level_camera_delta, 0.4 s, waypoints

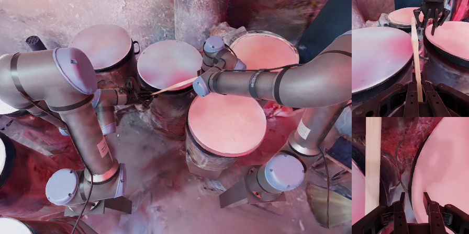R 152 896 641, 0 100 0, 53 0 -85, 36. L -106 870 585, 78 49 39, 45 -1 -89, 7. Camera 1715, 0 88 47, 100 0 0

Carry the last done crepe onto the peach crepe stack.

R501504500500500499475 L500500500500501500493
